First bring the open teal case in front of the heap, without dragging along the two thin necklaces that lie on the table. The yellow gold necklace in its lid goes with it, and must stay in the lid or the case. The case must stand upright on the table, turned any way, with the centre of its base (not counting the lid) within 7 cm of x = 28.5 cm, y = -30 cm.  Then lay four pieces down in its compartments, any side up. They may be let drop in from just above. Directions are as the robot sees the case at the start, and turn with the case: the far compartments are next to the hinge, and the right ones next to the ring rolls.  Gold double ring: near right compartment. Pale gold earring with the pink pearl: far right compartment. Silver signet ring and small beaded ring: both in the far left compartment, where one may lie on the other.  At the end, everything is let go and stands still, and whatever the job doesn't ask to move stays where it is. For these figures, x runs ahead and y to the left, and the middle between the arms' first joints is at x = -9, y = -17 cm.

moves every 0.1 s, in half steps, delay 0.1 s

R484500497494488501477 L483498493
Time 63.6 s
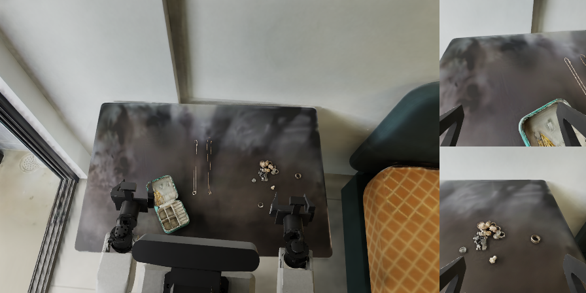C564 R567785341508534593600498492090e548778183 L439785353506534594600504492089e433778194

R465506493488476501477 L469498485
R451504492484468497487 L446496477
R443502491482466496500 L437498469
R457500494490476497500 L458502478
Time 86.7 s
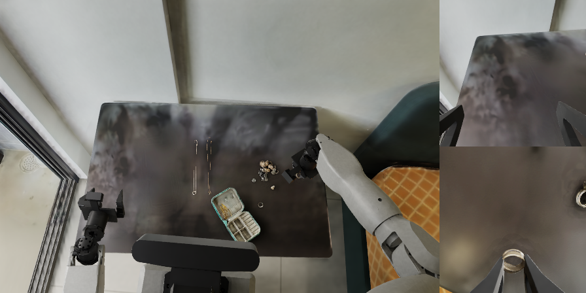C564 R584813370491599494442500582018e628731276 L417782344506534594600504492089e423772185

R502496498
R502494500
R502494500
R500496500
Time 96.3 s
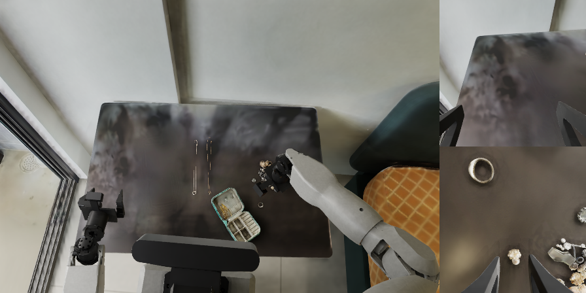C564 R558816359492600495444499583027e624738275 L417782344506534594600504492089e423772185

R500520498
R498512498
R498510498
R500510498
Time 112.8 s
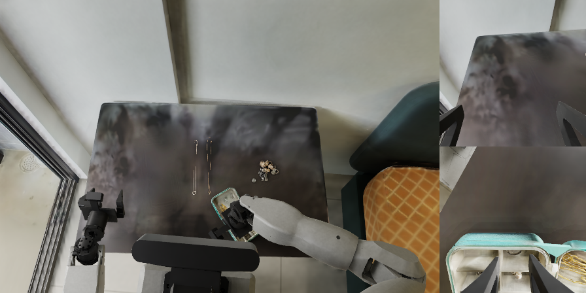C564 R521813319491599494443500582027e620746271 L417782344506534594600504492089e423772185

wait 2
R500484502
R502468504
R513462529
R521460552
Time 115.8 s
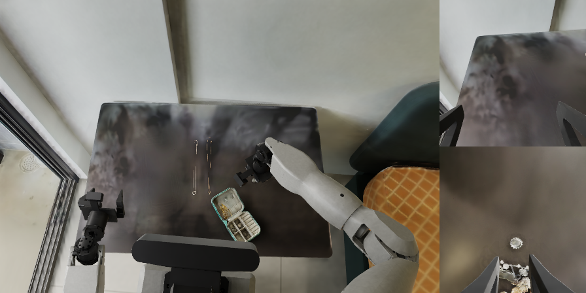C564 R542811366491599495444499583027e615739286 L417782344506534594600504492089e423772185

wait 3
R500508498
R500514500
R500518500
R500516500
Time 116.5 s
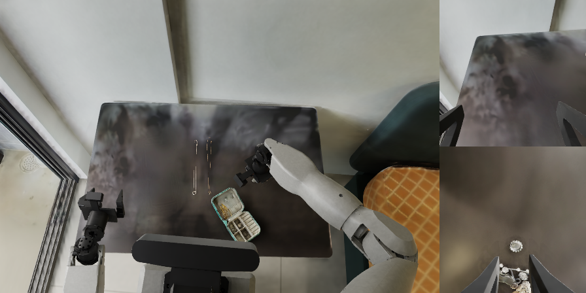C564 R541813366491599495443499582027e615739286 L417782344506534594600504492089e423772185

R500512498
R502512500
R502512500
R500516500
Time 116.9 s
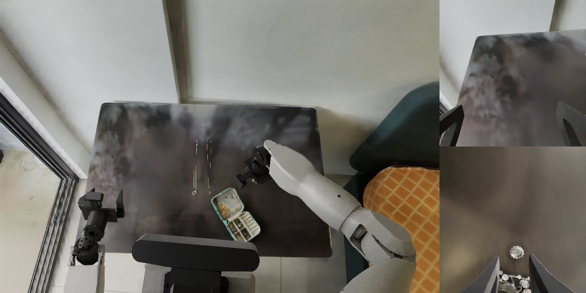C564 R541816366491599494443499582027e614740286 L417782344506534594600504492089e423772185

R500516500
R498512500
R500510500
R500510502
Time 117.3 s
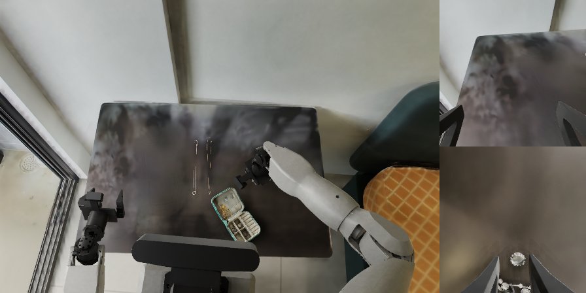C564 R541818365491599494443500582027e613741286 L417782344506534594600504492089e423772185

R500508500
hold
hold
hold
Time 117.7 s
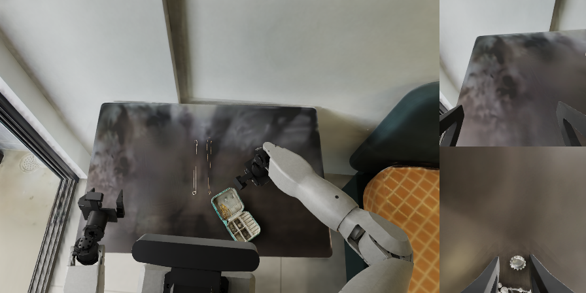C564 R541820366491599494443500582027e613741286 L417782344506534594600504492089e423772185

hold
R500500500502500500473
R500500500502500500473
R502500500500500500487
R502500498498500498488
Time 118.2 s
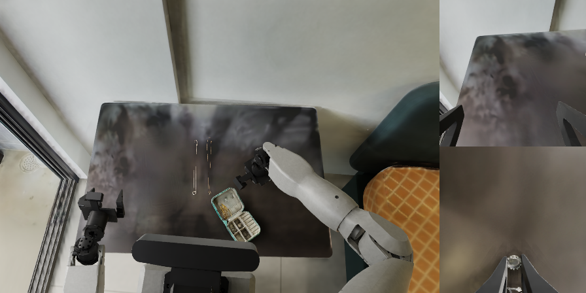C564 R541820366491599495443499582013e613741286 L417782344506534594600504492089e423772185

R500500498500500500488
R500500498500500500488
R502488500
R500474500
R498456502
R502446504
R503458508
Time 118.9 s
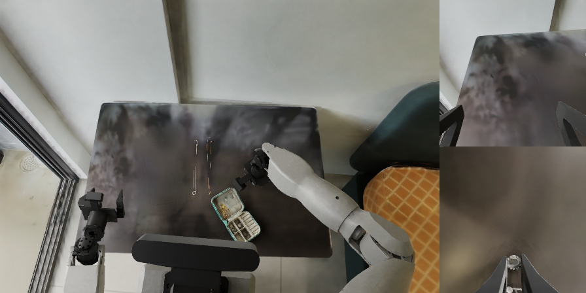C564 R541817363492599493442501581013e614741286 L417782344506534594600504492089e423772185

R503476512
R502494504
R500496502
hold
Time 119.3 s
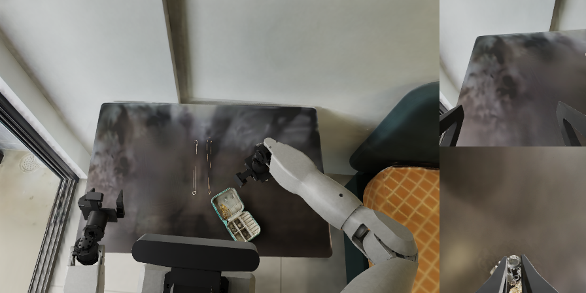C564 R541812366491600495442499582013e615739287 L417782344506534594600504492089e423772185

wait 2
R497486490
R492472481
R480470458
R473476442
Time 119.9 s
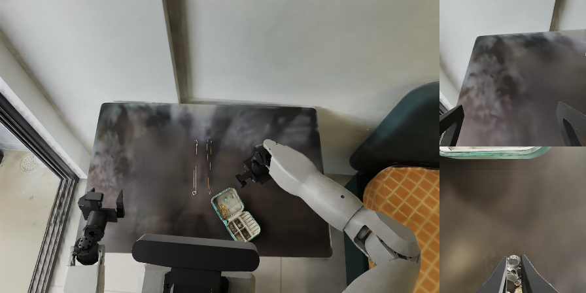C564 R540809362492600495443500582013e616738286 L417782344506534594600504492089e423772185

R480486454
R479496450
R477500442
R469498426
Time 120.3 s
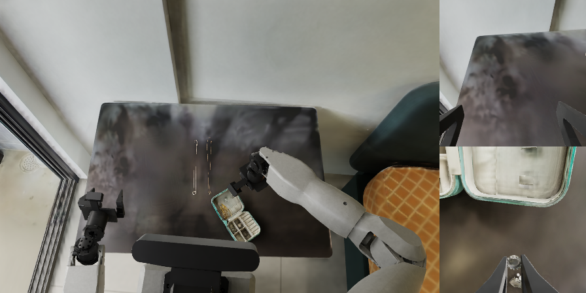C564 R535805353491599495443499582013e619738283 L417782344506534594600504492089e423772185

R477500448
R480502452
R477502446
R470500430
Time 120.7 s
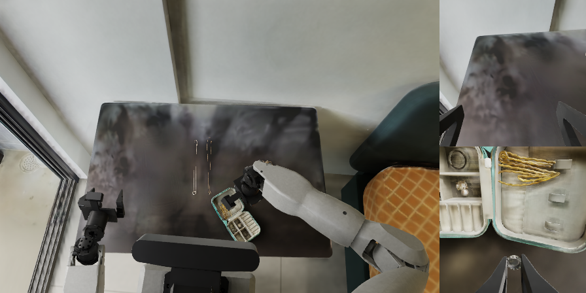C564 R530805342491599495443499582013e620739279 L417782344506534594600504492089e423772185

R477502448
R479506450
R480506452
R477504448
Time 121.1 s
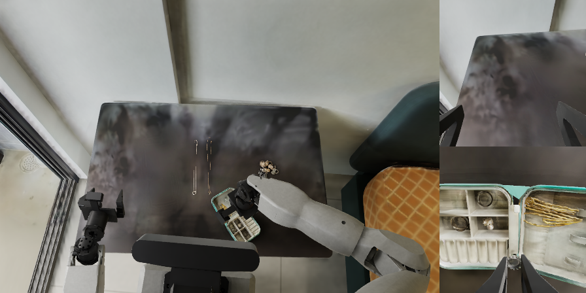C564 R525806331491599495443499582013e621741276 L417782344506534594600504492089e423772185

R483504463
R488508473
R488508479
R488508477
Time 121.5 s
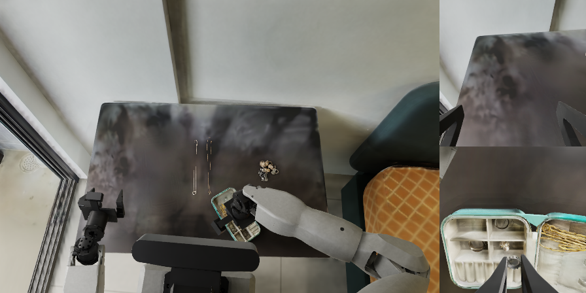C564 R523806324491599494443500582013e621742275 L417782344506534594600504492089e423772185

R488510477
R490508483e500498502
R493508493e500498504
R498510498
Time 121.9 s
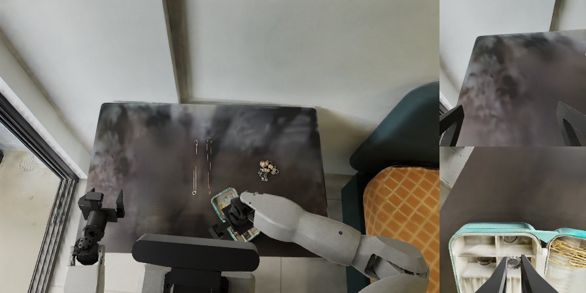C564 R521809319492599494443500582013e621743274 L417782344506534594600504492089e423772185

R496510504
R498514502
R498512502
R498506502
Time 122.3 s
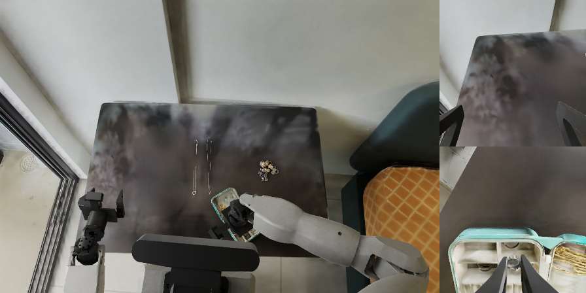C564 R521810320491599494443500582013e621743273 L417782344506534594600504492089e423772185

hold
hold
hold
hold
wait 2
